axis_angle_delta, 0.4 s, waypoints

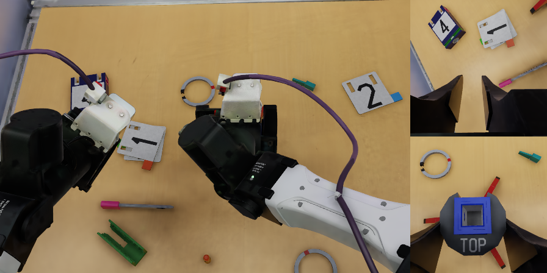R 368 35 111, 87 1 -50, 1 -100 -1, 76. L 297 268 191, 75 -12 -64, -46 -80 -39, 28. Camera 2 -2 854, 43 12 -90, 6 -99 -10

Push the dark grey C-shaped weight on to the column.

right position: 0.5 0.3 -1.0; rotation: -0.47 0.05 0.88 0.5; gripper: 6.2
left position: -0.1 0.0 0.1; rotation: -0.04 -0.35 -0.94 1.0; gripper: 2.9
